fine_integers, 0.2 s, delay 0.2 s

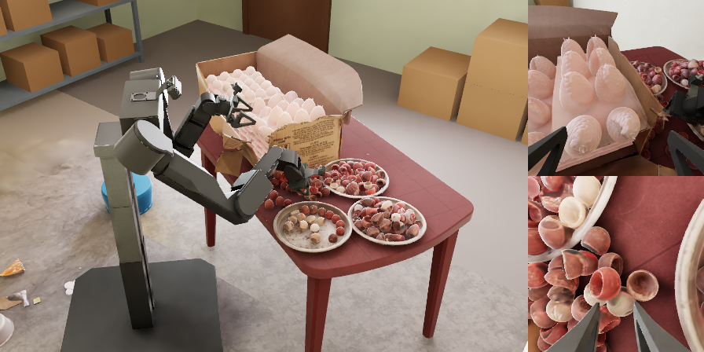R 542 52 41, 43 18 -89, -23 -93 -30, 33. L 360 240 264, 93 1 -37, 0 -100 -1, 99. Camera 172 -1542 1217, 11 82 -56, 99 -13 0
54178,5248,4095,-27986,4222,-5968,3276,35978,23970,26404,-25950,12,-17544,9934

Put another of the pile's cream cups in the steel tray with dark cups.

54199,5242,2821,-28123,4353,-5746,3254,35978,23970,26404,-25950,12,-17544,9932
